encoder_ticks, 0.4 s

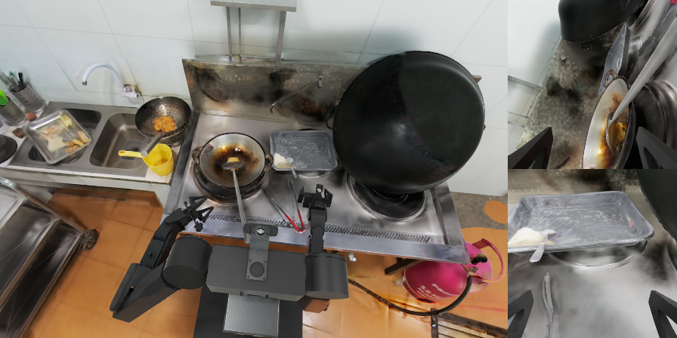R joints 1 4 -3 -113 -5 0 43, 445 -234 158, 93 -1 -36, -1 -100 0, 99. L joints -22 -38 5 114 -35 -12 37, 313 227 192, 64 -77 3, -26 -25 -93, 71. Camera -170 11 1309, 52 3 -86, 10 -100 2
2060,2097,2018,760,1992,2052,2538,99,1799,1615,2104,3350,1649,1909,2470,71

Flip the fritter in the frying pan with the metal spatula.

2060,2097,2018,760,1992,2052,2538,99,1829,1658,1992,3327,1483,1982,2503,68
